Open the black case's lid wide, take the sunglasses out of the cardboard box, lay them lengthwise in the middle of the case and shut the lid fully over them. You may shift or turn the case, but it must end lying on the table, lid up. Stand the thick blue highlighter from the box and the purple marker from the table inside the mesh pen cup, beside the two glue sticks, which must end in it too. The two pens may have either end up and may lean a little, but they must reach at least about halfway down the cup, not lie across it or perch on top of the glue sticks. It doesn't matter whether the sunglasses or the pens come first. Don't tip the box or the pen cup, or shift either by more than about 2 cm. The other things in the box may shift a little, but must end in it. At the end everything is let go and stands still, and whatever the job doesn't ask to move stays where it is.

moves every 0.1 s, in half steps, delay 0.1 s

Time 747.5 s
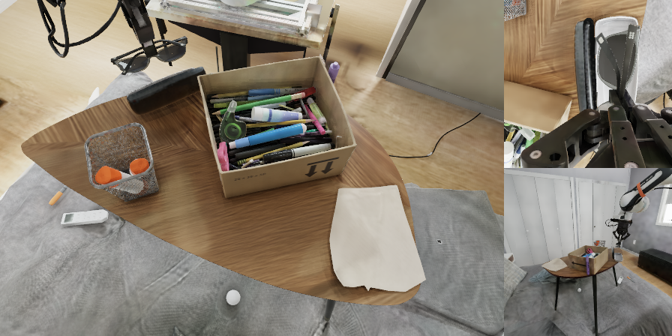C564 R453609360509599486455516588006e482511479

R489508503
R490506502
R492504503
R494502503
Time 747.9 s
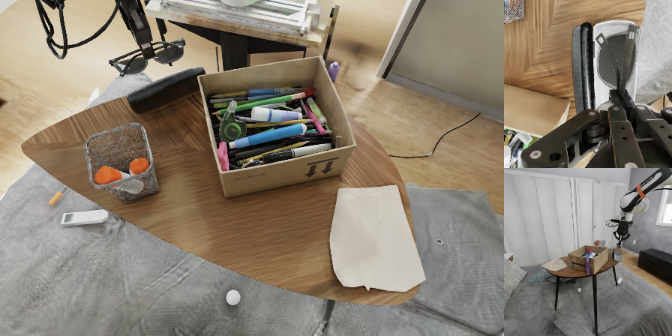C564 R451610360508599486455517588006e481512479

hold
hold
R504496501
R504496501
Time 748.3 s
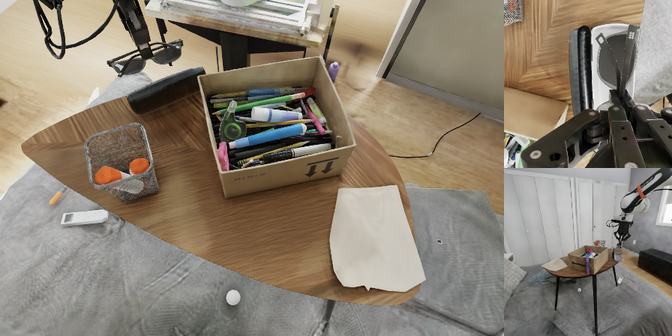C564 R451611360508599485454517587006e481512479

R504496501
R501496501
hold
hold
